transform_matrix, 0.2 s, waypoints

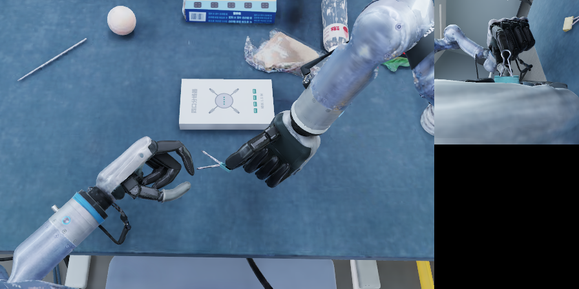R 263 -4 149, -27 96 -7, 30 1 -95, 29, tips -14 102 103, -34 128 127, -33 76 79, -49 76 68, -62 75 55. L 243 56 142, -20 -98 -7, 93 -21 29, 12, tips 3 100 105, 23 115 136, 30 74 94, 41 75 75, 56 74 64. Camera -4 2 715, 47 2 -88, 5 -100 0
right matrix: 0.913 0.300 -0.274 0.263 0.284 0.013 0.959 -0.004 0.292 -0.954 -0.074 0.149; gripper: 0.029; thumb: -0.014 0.102 0.103; index: -0.034 0.128 0.127; middle: -0.033 0.076 0.079; ring: -0.049 0.076 0.068; little: -0.062 0.075 0.055
left matrix: 0.299 0.932 -0.203 0.243 0.007 -0.215 -0.977 0.056 -0.954 0.291 -0.071 0.142; gripper: 0.012; thumb: 0.003 0.100 0.105; index: 0.023 0.115 0.136; middle: 0.030 0.074 0.094; ring: 0.041 0.075 0.075; little: 0.056 0.074 0.064

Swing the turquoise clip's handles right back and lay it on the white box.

right gripper: 0.015; thumb: -0.014 0.101 0.104
left matrix: 0.297 0.936 -0.189 0.253 0.008 -0.200 -0.980 0.058 -0.955 0.289 -0.067 0.146; gripper: 0.010
